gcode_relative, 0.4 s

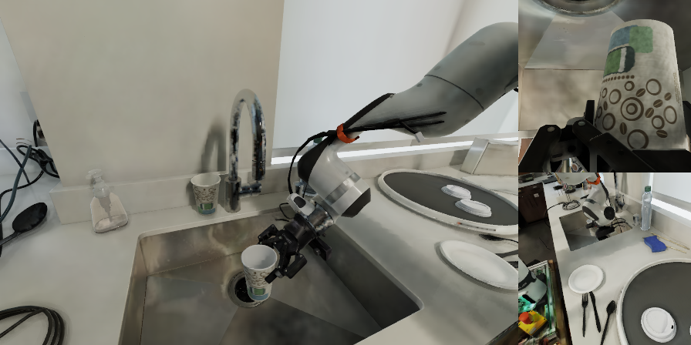R 468 388 -35, -11 84 -54, -99 -11 3, 78. Camera 122 550 395, 84 -36 -40, -37 -93 5

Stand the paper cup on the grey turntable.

G91 G1 X0.1 Y-0.6 Z0.4 A0.2 B-0.2 C0.2 S78.6
